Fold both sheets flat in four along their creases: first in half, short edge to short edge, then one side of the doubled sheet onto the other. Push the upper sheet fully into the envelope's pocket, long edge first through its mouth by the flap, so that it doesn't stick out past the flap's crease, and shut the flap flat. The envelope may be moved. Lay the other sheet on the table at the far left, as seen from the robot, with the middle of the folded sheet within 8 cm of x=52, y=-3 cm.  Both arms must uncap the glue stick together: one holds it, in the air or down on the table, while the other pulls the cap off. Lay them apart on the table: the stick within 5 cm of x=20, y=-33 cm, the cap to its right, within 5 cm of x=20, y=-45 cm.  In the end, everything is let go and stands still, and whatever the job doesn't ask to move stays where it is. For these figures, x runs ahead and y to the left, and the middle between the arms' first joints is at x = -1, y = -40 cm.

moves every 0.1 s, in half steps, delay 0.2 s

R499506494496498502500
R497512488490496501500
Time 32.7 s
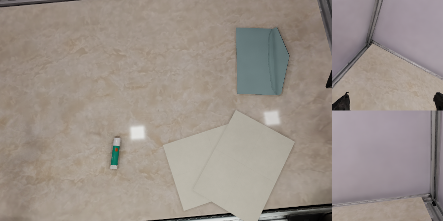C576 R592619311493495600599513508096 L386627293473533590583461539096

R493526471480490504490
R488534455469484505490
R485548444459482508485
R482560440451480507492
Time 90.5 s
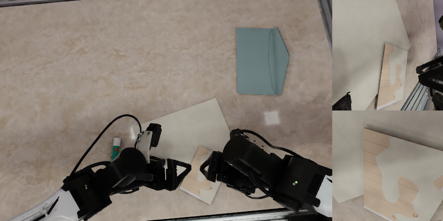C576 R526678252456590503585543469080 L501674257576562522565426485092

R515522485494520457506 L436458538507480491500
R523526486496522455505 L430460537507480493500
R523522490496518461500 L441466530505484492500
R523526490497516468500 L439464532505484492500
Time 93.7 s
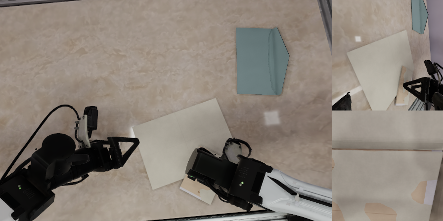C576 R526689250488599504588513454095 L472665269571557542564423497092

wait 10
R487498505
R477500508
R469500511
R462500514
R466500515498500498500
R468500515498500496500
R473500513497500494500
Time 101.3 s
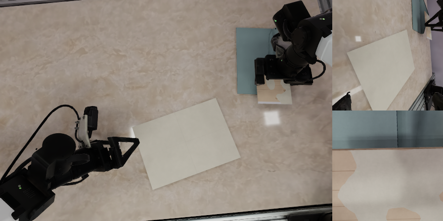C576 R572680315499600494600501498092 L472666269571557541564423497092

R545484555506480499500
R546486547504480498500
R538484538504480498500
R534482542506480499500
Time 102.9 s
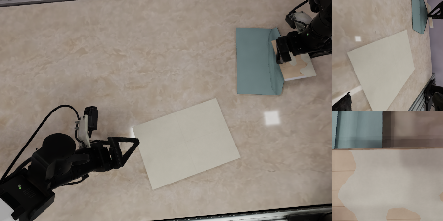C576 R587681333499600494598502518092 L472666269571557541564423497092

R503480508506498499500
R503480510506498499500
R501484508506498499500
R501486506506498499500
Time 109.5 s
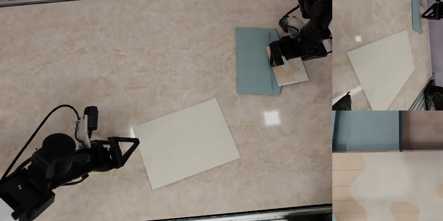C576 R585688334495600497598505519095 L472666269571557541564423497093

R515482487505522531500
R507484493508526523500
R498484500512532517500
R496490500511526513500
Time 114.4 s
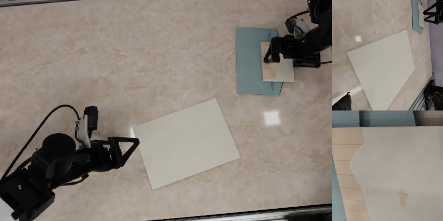C576 R579685334476597506597524496095 L472666269571557541564423497093

R482528502490500499500
R484536498488500499500
R482538496488502499500
R480536498490502499500
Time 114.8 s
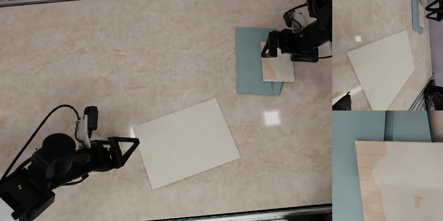C576 R576683336476597507597525497095 L472666269571557541564423497093

R484532498492500499500
R490532499492500499500
R496532502492500499500
R498532502492502499500
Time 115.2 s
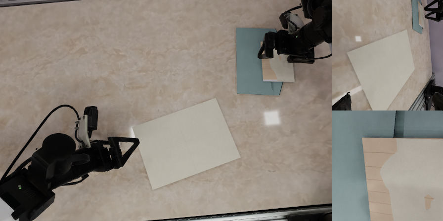C576 R574684335476597506597525497095 L472666269571557541564423497093

R498532502492502499500
R498532502492502499500
R498530500492500499500
R498520498
R498510498
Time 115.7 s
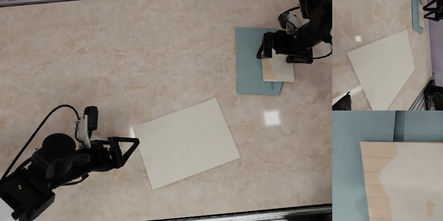C576 R574686336476597504597524495095 L472666269571557541564423497093

R498510496
R498508496
R498508496
R498500496
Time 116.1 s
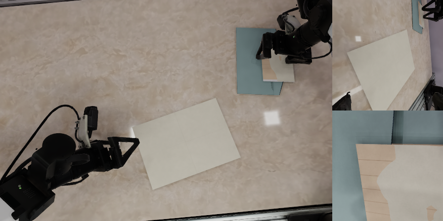C576 R574686336476597503597524495095 L472666269571557541564423497093

R500492496
R506488497
R512484497
R526484497
R538484498
R536484500
R544488498
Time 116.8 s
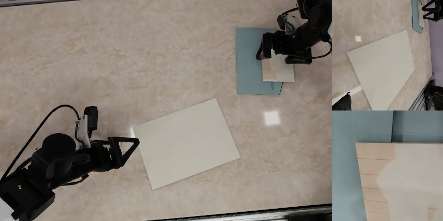C576 R574686335475597502597525495095 L472666269571557541564423497093

R546492499
R542494498
R535494495
R527498493
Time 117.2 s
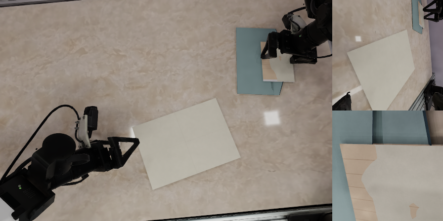C576 R578686336475597502597525494095 L472666269571557541564423497093

R523502492
R519504492
R515506493
R513506493
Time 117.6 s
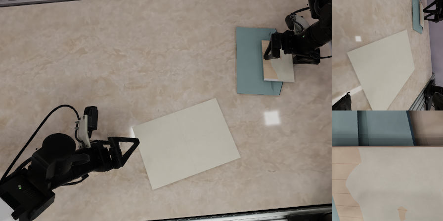C576 R580687336475597502597525495095 L472666269571557541564423497093

R511506493
R511506493
R513506493
R513506493
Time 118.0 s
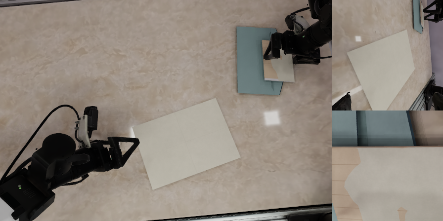C576 R580687336475597502597525495095 L472666269571557541564423497093

R510500499
R510498501
R510498501
R510498501
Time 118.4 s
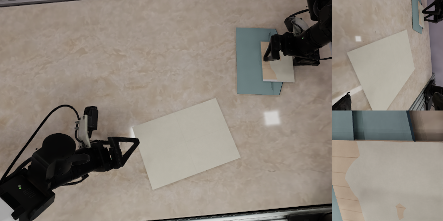C576 R580688335475597501597525495095 L472666269571557541564423497093

R510498501
R504496500
R498496502
R490496501
R486496503
R480496502
R476496504
R478496504
R483496504
R485496507
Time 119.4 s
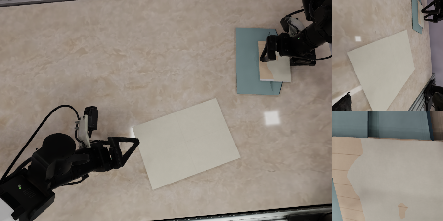C576 R576688334475597501597525496095 L472666269571557541564423497093

R481496506
R483496506
R485496507
R491496507
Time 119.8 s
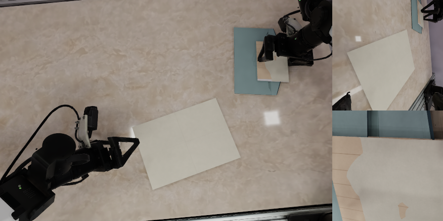C576 R575688334476597501597524496095 L472666269571557541564423497093

R495496508
R495496508
R495496508
R495496508
R495496508
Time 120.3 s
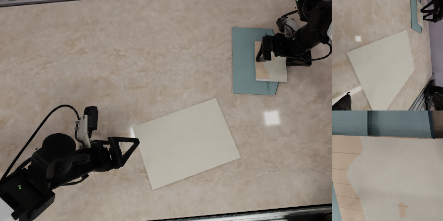C576 R574688334476597501597524495095 L472666269571557541564423497093

R495496508
R495496506
R499496506
R502496504
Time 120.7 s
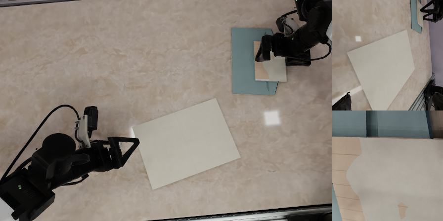C576 R573688335476597502597524495095 L472666269571557541564423497093

R502496504
R502496502
R502496502
R502496502
R502496500
R502496500
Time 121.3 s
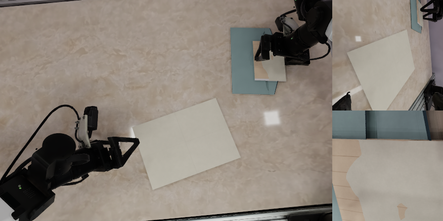C576 R573688335476597503597524496095 L472666269571557541564423497093

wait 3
R500496498
R500494496500496500500
R494496497
R488496497
R490496497
R486498495
R480500494
R477500494
R478502494
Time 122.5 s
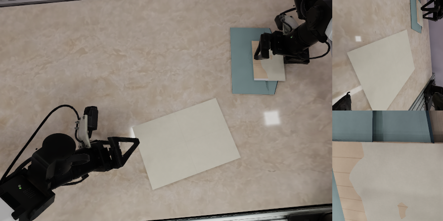C576 R572687336476597503597525497095 L472666269571557541564423497093

R487504493
R495506493
R499506494
R499506494
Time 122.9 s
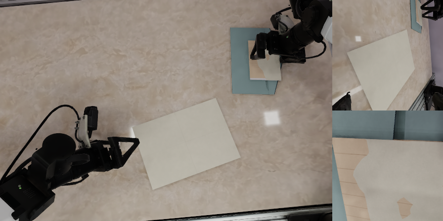C576 R570686336475597504597525498095 L472666269571557541564423497093

R499506494
R499506494
R499506494
R499506494
R501506494
R501506494
R500504496
R498504496
R498504496
R498504496
R500504496
R500504496
R500504496
R500504496
R500504496
R500504496
R500504496
R500504496
R500504496
R500504496
R500504496
R500500496
R502496496
R508498497499500494500
R516500498499500492500
R516500498499500492500
R516506498499502488500
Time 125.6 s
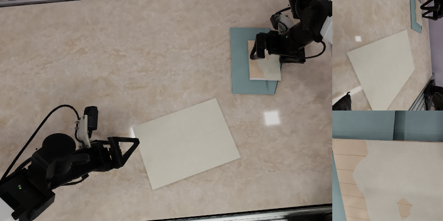C576 R569687336476597504597524498095 L472666269571557541564423497093

R514510497499502486500
R514512497498502482500
R514514497498502480500
R516518498496504480500
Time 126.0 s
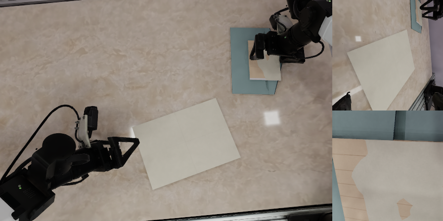C576 R569687336480598504598520499095 L472666269571557541564423497093

R516520498496504482500
R516518498495506487500
R516516498495504491500
R518508502497504494500
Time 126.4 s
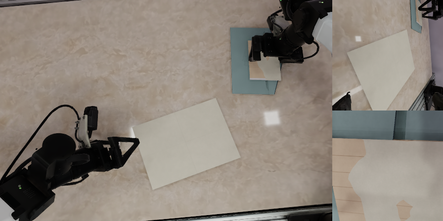C576 R569689335486599503599514499095 L472666269571557541564423497093

R518508502497504494500
R518506502497504494500
R518506502497504494500
R518506502497504494500
R518508502499504494500
R506506501496504496493
R496506500496504498493
R494506499498504498486
R494506499498502500490
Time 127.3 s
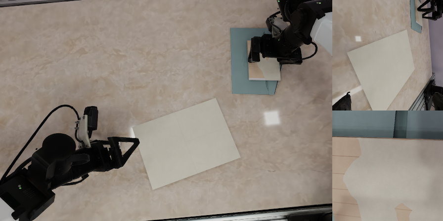C576 R568689335486599503599515498089 L472666269571557541564423497093

R494506501498502500485
R496506502498500502491
R494506501498500504486
R496508502500500504491
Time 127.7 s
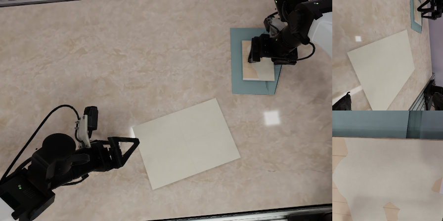C576 R566689335483599503599517497072 L472666269571557541564423497093

R496508502500500504486
R496508502500500504491
R496508502499500508485
R496508502499500508490
